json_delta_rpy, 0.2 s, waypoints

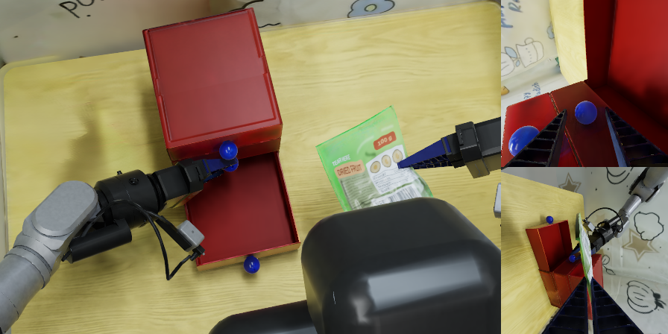R 261 -165 303, -2 91 -41, 9 41 91, 7. L 362 86 122, 18 -87 -45, 0 46 -89, 52. Camera 48 109 1266, 26 -6 -96, -21 -98 0

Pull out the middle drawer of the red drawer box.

{"right": {"position": {"x": 0.1, "y": 0.0, "z": 0.0}, "grip": 0.00}, "left": {"position": {"x": 4.0, "y": -9.8, "z": -6.2}, "rotation": {"roll": 0.1, "pitch": 0.0, "yaw": 0.3}, "grip": 0.51}}
